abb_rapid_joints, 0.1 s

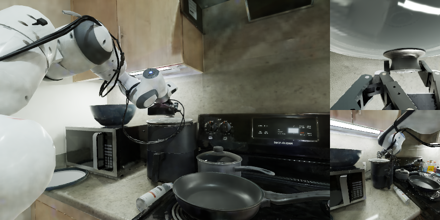R joints 33 38 -21 -79 54 171 -40, 875 209 297, 82 23 -52, -26 96 1, 47. Camera -26 -313 318, 85 52 0, 52 -85 -3
MoveAbsJ [32.5,37.7,-21.5,-78.8,53.5,171.2,-40.0], vmax, fine, tool0;
g_MoveTo 46.7;

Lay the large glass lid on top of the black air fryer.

MoveAbsJ [32.5,38.8,-21.8,-77.9,53.5,172.5,-39.7], vmax, fine, tool0;
g_MoveTo 7.3;
